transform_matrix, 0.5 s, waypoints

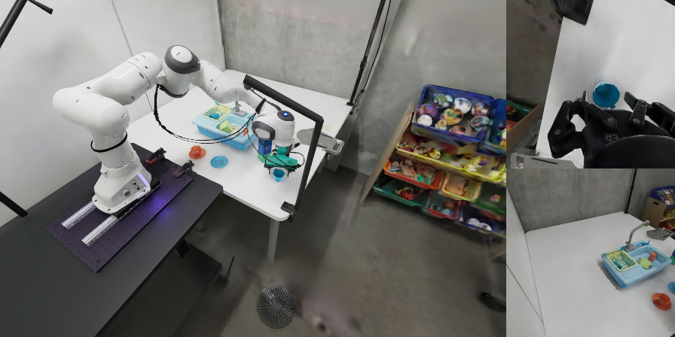R 455 -451 33, 1 1 -100, -33 94 1, 87. Camera -265 -733 848, 60 36 -71, 51 -86 -1
matrix: -0.943 -0.332 0.007 0.455 -0.332 0.943 0.008 -0.451 -0.009 0.005 -1.000 0.033; gripper: 0.087

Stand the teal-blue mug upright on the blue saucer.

matrix: -0.945 -0.326 -0.003 0.453 -0.326 0.945 0.003 -0.451 0.002 0.004 -1.000 0.031; gripper: 0.088
